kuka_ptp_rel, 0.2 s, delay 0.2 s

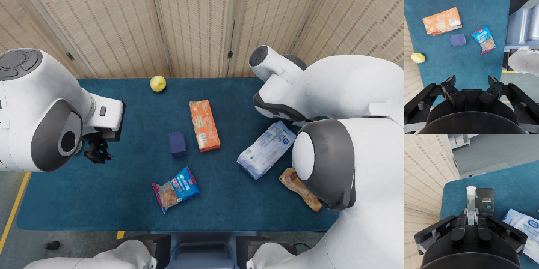R joints 0 28 -1 -111 -56 130 95, 624 -376 130, 8 -64 -76, -98 10 -20, 19. L joints -1 -41 0 -152 1 113 45, 338 252 322, 3 1 -100, -100 1 -3, 85. Camera 130 -17 875, 39 3 -92, 2 -100 -2

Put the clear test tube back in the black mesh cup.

R: PTP_REL {A1 0.38, A2 -0.92, A3 0.33, A4 -0.22, A5 0.76, A6 -0.77, A7 -0.46}
R: GRIP(57.8)
